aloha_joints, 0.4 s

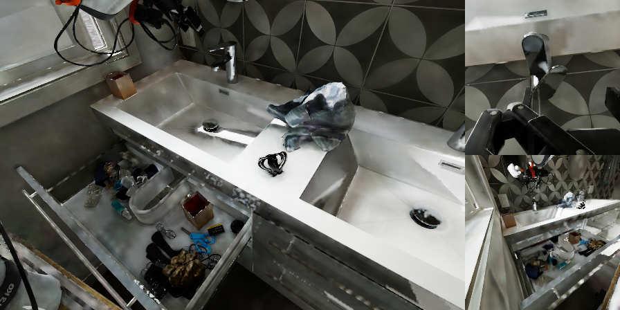R joints -32 22 38 -96 -43 144 48, 777 -2 220, 56 -17 -81, 31 95 1, 75. Camera 119 -495 446, 61 36 -70, 45 -89 -6
[-0.558, 0.385, 0.666, -1.680, -0.747, 2.511, 0.842, 0.90]

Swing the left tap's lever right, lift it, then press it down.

[-0.522, 0.478, 0.641, -1.572, -0.792, 2.467, 0.842, 0.90]
